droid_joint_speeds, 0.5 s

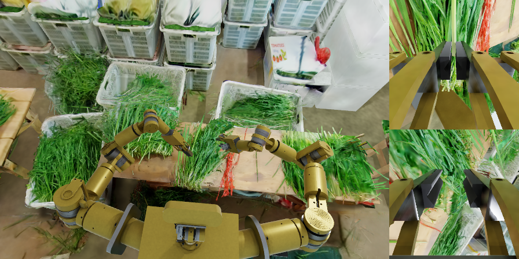R joints -22 60 35 -103 52 91 -52, 507 -126 209, 46 34 -82, 66 49 57, 29. L joints 20 83 -41 -72 -74 91 -59, 428 44 178, -11 -52 -85, -15 -83 53, 5. Camera -128 2 1420, 50 2 -86, 8 -100 3

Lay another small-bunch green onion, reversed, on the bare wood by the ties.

[-0.19, -0.22, 0.12, 0.40, 0.86, -0.76, -1.77, 0.66, 0.05, 0.04, -0.18, 0.25, -0.16, -0.22, 0.44, 0.99]
